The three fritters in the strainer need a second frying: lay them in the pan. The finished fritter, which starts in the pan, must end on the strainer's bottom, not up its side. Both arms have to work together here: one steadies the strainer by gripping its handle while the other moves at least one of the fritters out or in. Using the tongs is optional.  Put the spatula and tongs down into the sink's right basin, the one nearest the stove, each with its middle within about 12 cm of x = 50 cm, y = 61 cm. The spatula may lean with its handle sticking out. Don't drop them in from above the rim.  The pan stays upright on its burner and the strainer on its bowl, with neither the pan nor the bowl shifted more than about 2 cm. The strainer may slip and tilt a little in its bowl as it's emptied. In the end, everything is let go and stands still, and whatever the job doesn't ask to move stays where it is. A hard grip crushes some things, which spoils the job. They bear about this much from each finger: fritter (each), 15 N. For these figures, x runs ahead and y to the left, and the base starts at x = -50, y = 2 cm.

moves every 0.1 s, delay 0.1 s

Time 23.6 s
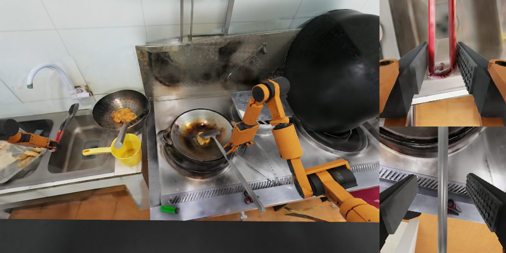C552 R555668343501600495592501539057e593627296 L347698365500592539600500500030e365636260 E500552

L497565510504500499490
L497565510504500499490
L497564510504500500490
L498560510504499500490
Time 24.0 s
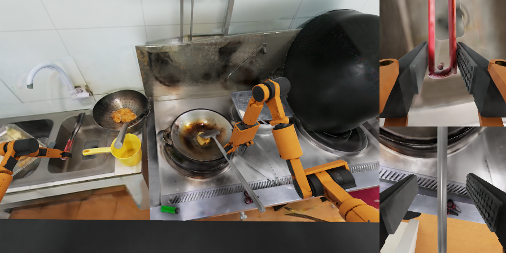C552 R555668343501600495592501539057e593628296 L345726369501590544600500499030e370638261 E500552

L498556510503499500490
L499541509
L500527508
L500521506
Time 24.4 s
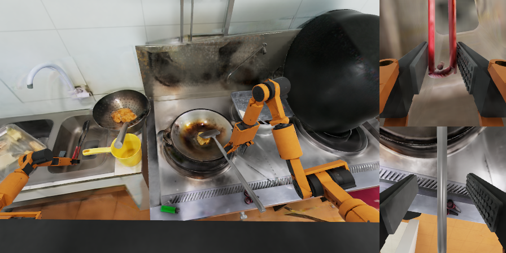C552 R555668343501600495592501539057e592628296 L344745372500589546600500500030e373636270 E500552

L500518505
L499514505
L499512505
L500506504
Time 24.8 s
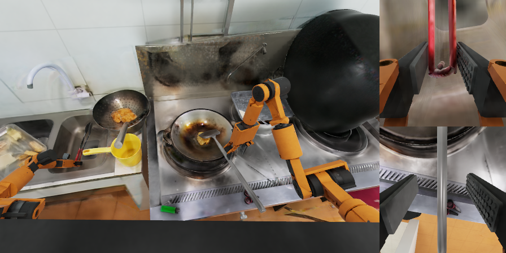C552 R555668343501600495592501539057e592628296 L344752373500589546600500499030e373632278 E500552

L500500503
hold
hold
R500506500 L500500501501500500526
R500512500 L500500500501500500526
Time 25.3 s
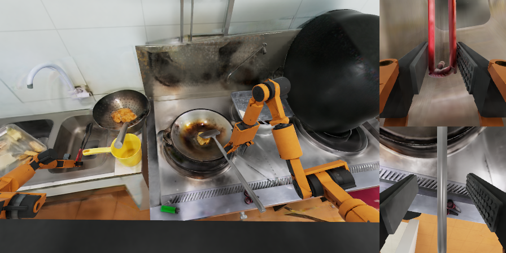C552 R555669343501600495592501539057e592628295 L344753373500589546600500500031e373630281 E500552

R500523500500501499500 L500500500500500500524
R499531500 L500500500500500500508
R499529499 L500492498
R500524499 L501485495
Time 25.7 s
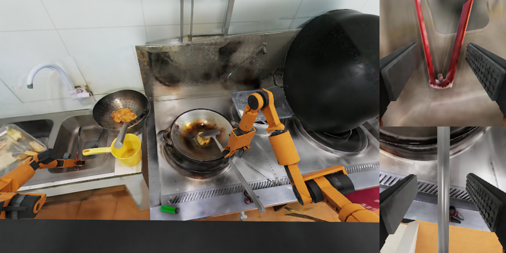C552 R554680343501600495592501539057e593631291 L344750375501588548600499500054e373632277 E500552

R501519499 L501473487
R501515499 L502460485
R500509499500500500460 L501452482
R500504500500500500460 L502447483498501500500
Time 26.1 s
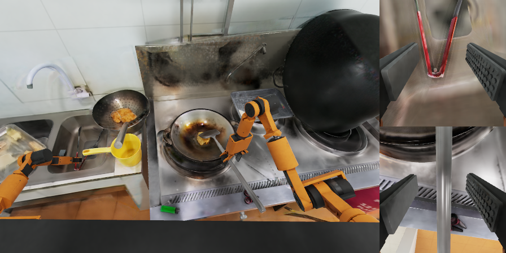C552 R554686342501600495592501539047e593633289 L346734370501588547600499500054e372639262 E500552

R500501501500500500460 L504442486496501500500
R500501500500500500473 L505440489496500500500
R500501500500500500484 L505439490496500501500
R500500500500500500484 L505439490495500501500
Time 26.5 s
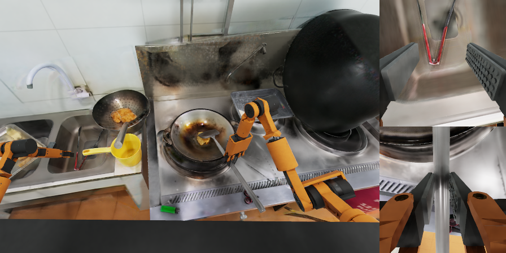C552 R554686343501600495592500539017e593633288 L349709365501591542600499499054e368639257 E500552

R500500500500500500484 L505437491495500500500
L506437492495500500500
L505444493496501500500
L504451494497501500500e485486515
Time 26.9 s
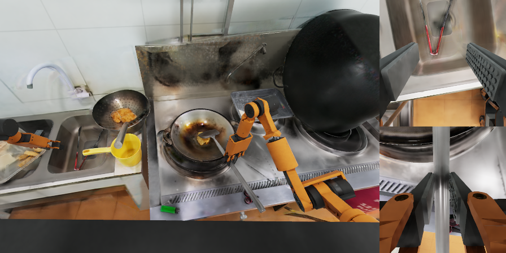C552 R554686343501600495592500539017e593633288 L351683361501594535600499500054e364635261 E500552

L502467495
L501480498499500501500
L501492498
L500497500
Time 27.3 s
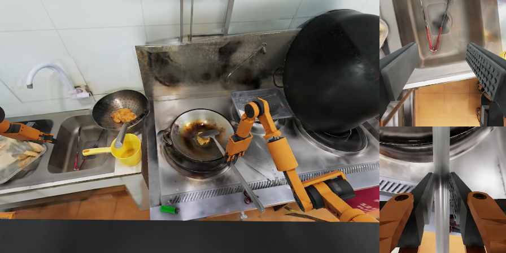C552 R554686343501600495592500539017e593633288 L352673360501594533600499500054e361632264 E500552

hold
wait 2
R500494500 L504495500
R500487500 L508490500
R501474500 L517479502499502500500
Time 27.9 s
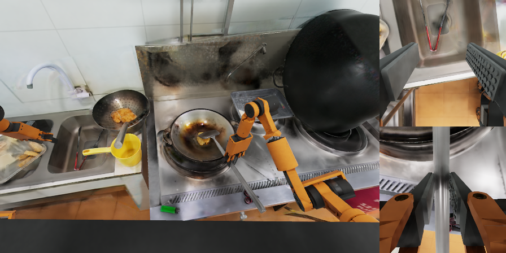C552 R555684342502600494592500539017e593632290 L353671359501594533600499500054e361631267 E500552

R500462501 L525469504498503500500
R498457502500501500490 L533460506498504500500
R497455502501502500490 L539456506499504500500
R488464506502510500490 L546459508499505500500
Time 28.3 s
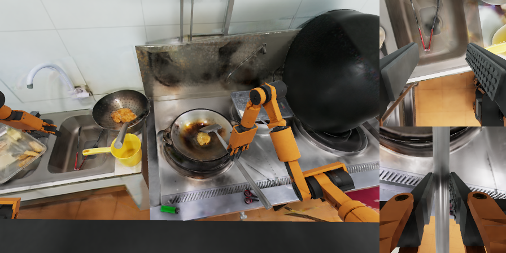C552 R554667342502600495593500537017e590628295 L366656361502595530600499495054e364627278 E500552

R479474510502518500490 L551464509499506500500
R474486511502521500490 L555473510499506500500
R473495511503522499490 L558481511500507500500e537495531
R473499510502522499490 L561489511500507500500e540498526
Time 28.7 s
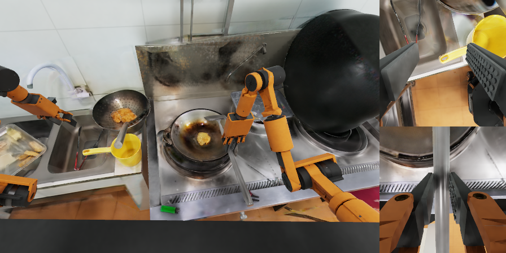C552 R545660346502600497600499507017e580623299 L389645364505596528599499486054e374623292 E500552

R472498510502522500490 L562493512500507500500
R473498511503522500490 L562496510501507500500
R473499511503522500490 L563496508501507500500
R473499510503522500490 L563497503501508499500
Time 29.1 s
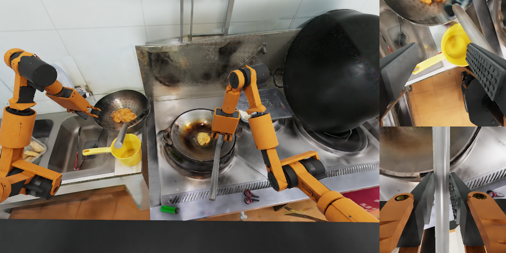C552 R534660351501600500596499472017e569620299 L416643368508596528597499476054e390622300 E500552

R472499510503522500490 L563497500501508499500
R474499510502520500490 L562499494502508499500
R476498510502519500490 L562499490503508499500
R483498507502514500490 L561500485503508498500e537508495
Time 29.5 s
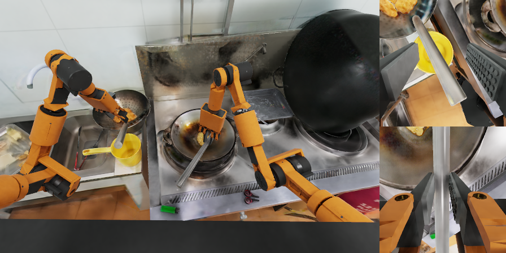C552 R523660355502600503582500443017e560617298 L442642366512595529594499465054e404623302 E500552

R489499504501508500490 L561501481503509498500e534508493
R495500502500504500490 L559502476503509498500
R498499501e505498505 L557502474504509498500
Re508499506 L557503473504509498500
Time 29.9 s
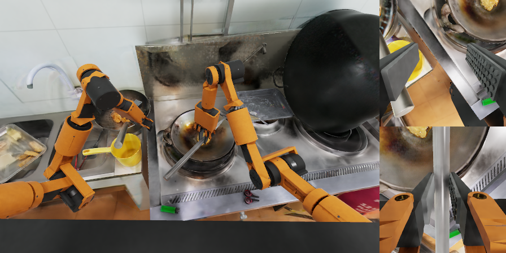C552 R520659356502600503578501437017e557615298 L467643357518593532588499453054e417626299 E500552

L556503472504509497500
L557502472504509497500e516503494
L557503472503509498500e516501496
L548502476503508499500
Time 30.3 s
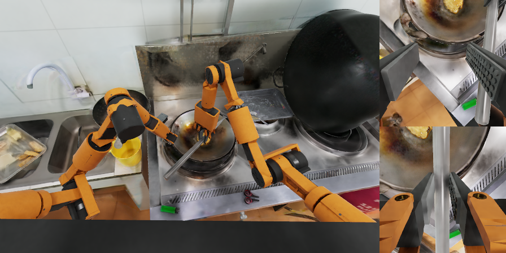C552 R521659357502600504577501437017e558614300 L491644345526590534581499442054e425628295 E500552

L542502479503506498500
Re506500504 L529501486502504498500
Re507500505 L518501491501503499500
L507501496
